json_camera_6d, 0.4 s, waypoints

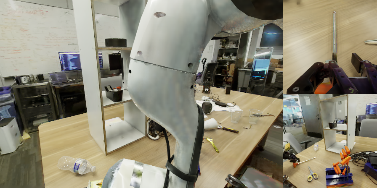R -67 404 484, -9 49 86, 99 -8 15, 30. Camera 587, -1 -96 -29
{"arm": {"position": [-0.067, 0.404, 0.484], "rotation": [-0.143, -0.865, 0.481, 0.986, -0.079, 0.150], "gripper": 0.030}}

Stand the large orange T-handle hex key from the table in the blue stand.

{"arm": {"position": [-0.080, 0.403, 0.495], "rotation": [-0.115, -0.887, 0.447, 0.988, -0.053, 0.148], "gripper": 0.031}}
